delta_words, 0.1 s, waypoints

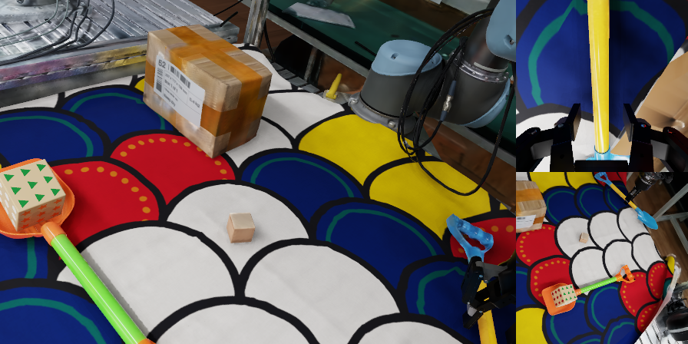R 403 432 309, 0 100 0, 95 0 -30, 53. Camera 455, 13 61 78, 98 -21 0

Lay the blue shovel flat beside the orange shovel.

R left 1 down 4 tipaway 0 close 40
